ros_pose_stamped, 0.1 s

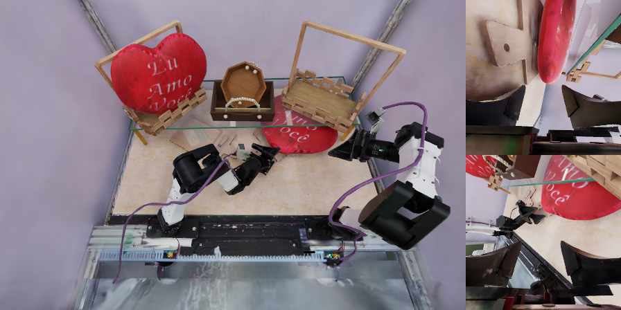R 233 -300 215, 54 70 -47, 35 -69 -63, 88. L 300 -100 63, 81 -52 -27, 22 -16 96, 83. Camera -135 38 863, 48 4 -88, 2 -100 -4
right_pose: {position: {x: 0.2326, y: -0.3000, z: 0.2153}, orientation: {x: -0.856, y: -0.049, z: -0.337, w: 0.389}}
right_gripper: {position: 0.0884}
left_pose: {position: {x: 0.3003, y: -0.1001, z: 0.0628}, orientation: {x: 0.703, y: 0.374, z: 0.294, w: 0.528}}
left_gripper: {position: 0.0828}

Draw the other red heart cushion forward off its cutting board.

right_pose: {position: {x: 0.2328, y: -0.3001, z: 0.2155}, orientation: {x: -0.856, y: -0.050, z: -0.337, w: 0.388}}
right_gripper: {position: 0.0890}
left_pose: {position: {x: 0.2973, y: -0.1145, z: 0.0713}, orientation: {x: 0.696, y: 0.365, z: 0.286, w: 0.548}}
left_gripper: {position: 0.0834}
